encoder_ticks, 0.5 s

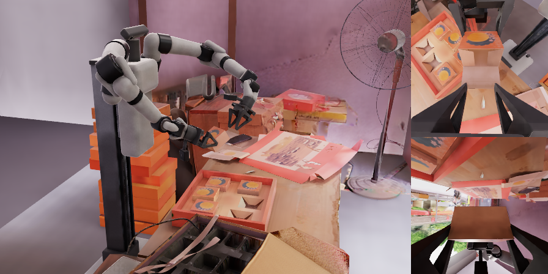R joints -82 62 -116 -116 -120 20 -8, 353 -67 191, 58 66 -47, -77 63 -7, 79. L joints -71 40 -71 -83 26 -17 -77, 426 28 234, -34 -52 -78, -77 63 -9, 49. Camera 906 -1661 824, -32 88 -34, 94 34 0
1113,2748,726,726,683,2271,1958,79,1239,2502,1244,1107,2342,1860,1177,49

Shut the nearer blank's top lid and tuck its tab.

1113,2748,726,726,683,2271,1958,76,1268,2486,1255,1152,2319,1831,1170,48
